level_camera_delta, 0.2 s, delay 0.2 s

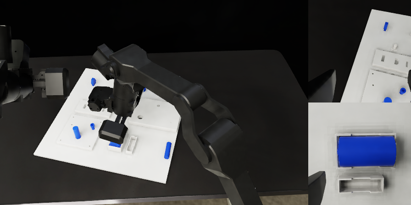R -95 630 499, -17 98 6, 25 -2 97, 69. L -272 451 482, -4 63 77, 100 2 3, 56. Camera 716, -1 73 68, 100 1 0

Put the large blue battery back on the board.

R491505503498496499501 L473479472500495500503
